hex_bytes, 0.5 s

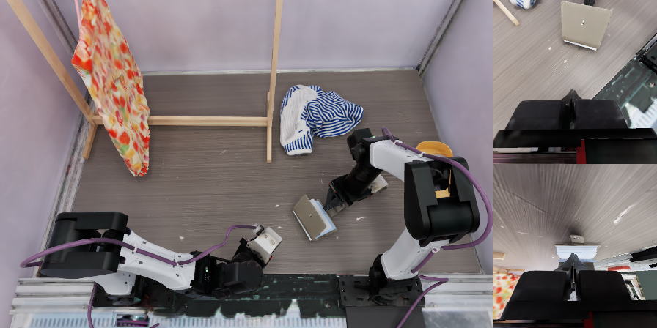R 202 927 392, -23 97 -12, 44 0 -90, 0. L 19 912 262, 59 51 63, 72 4 -70, 0. Camera 960, -2 87 50, 100 3 0

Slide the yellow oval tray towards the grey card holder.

800800800800800800FFF7FE80080780E7FD80AFFF
